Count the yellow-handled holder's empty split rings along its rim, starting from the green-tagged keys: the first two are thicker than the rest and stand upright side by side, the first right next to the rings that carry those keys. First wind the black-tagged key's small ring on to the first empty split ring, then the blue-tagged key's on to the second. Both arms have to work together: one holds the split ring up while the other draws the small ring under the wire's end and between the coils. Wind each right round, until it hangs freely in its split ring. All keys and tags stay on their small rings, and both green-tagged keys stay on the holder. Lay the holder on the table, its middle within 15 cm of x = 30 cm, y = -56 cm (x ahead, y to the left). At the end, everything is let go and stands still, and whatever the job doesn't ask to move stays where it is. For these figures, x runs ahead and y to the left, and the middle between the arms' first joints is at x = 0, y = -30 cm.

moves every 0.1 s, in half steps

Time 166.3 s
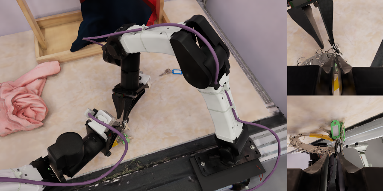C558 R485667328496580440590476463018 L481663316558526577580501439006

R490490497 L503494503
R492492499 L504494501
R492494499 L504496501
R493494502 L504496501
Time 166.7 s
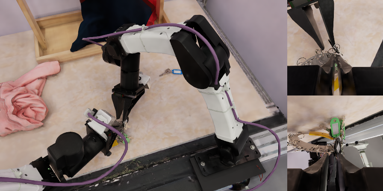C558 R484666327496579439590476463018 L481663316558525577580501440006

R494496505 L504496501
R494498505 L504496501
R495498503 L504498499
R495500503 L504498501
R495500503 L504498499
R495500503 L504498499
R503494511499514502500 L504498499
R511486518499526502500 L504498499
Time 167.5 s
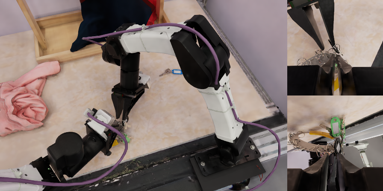C558 R484665327495579439589476462018 L481662317558525578580501440006

R510474520499528502500 L504498499
R510468522499524502500 L504502499
R508482521503514497500 L501508498
R516504522504506489500 L493512502494498505495
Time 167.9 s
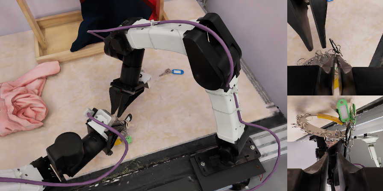C558 R481658326482576437587482454018 L483660316561522577578500438006

R517514526507502485500 L491516501494498506495
R517516526507500485500 L491516501494498506495
R522522522506498481500 L489516501496496507495
R527530519503498478500 L489516501496496507495
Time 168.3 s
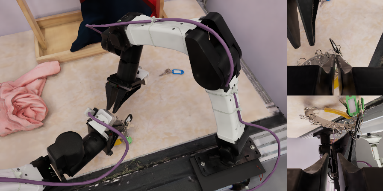C558 R478654328479576439586486452018 L483660316561523576578500438006

R530536518503498478500 L492514499496498505495
R533542517502498475500 L491510501
R534546517502498475500 L493506502
R534546517502498475500 L495504503
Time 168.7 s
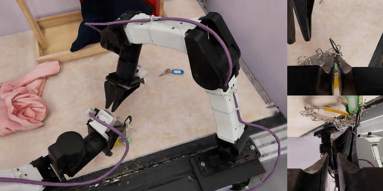C558 R477653329478576439586486452018 L483662316560525576578501438006

R537544516503498478500 L495502503
R537544516503498478500
R537544516503498478500
R536542513503498478500
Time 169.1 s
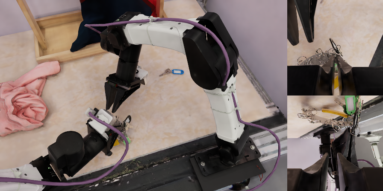C558 R478655328481576438586482452018 L482662316560525576579501438006

R532536512506496481500
R527526513507496485500
R520516509507496492500
R513512504506496495500
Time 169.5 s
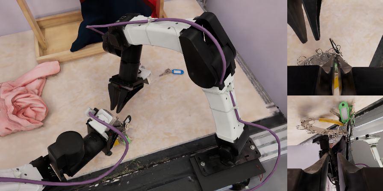C558 R481658330486578439585478452018 L482662316560525576579501438006

R508508501
R504504499
hold
R496498499
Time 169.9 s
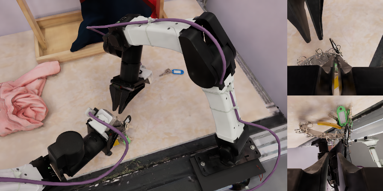C558 R482659330488579440585477453018 L482662316560525576579501438006

R496496499
R496498499
R496496499
R496496499
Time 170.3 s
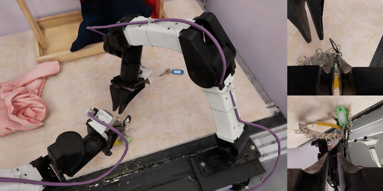C558 R482659330488579440585477453018 L482662316560525576579500438006

R496496501
R496496501
R496496501
R496496501
R496496499
R496496501
R512506502497500491500
R529514503493498481500
R540522500492494472500
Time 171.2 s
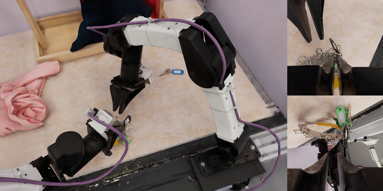C558 R483660330489578439585475453018 L482662316560525576579500438006

R548530501490492465500
R539526502494492471500
R530522497496494478500
R523518493499494483500
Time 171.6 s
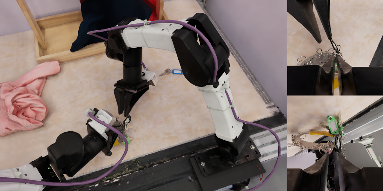C558 R486663330498577436583465456018 L482662316560525576579501438006

R519514493500496487500
R518518489498496487500
R521522488497496489500
R518522489499496489500
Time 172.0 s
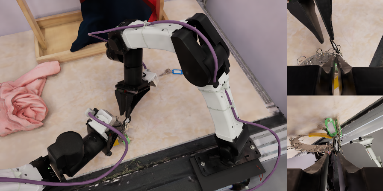C558 R487664329500576436582463456018 L482662316560525576579501438006

R516522488501498492500
R512522489502498492500
R510520488502498494500
R507512490504498495494
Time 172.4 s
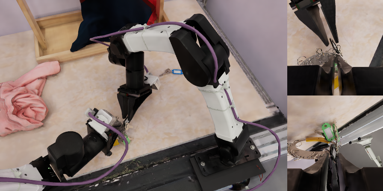C558 R489667328501576435582462457017 L482662316560525576579501438006

R507508490504498495494
R507504492504498495495
R506500494
R504498495
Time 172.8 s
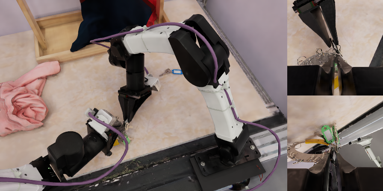C558 R489668327501576435582461457012 L482662316560525576579501438006

R504496495
R506496495
R506496495
R506496495
R505496497
R504496499
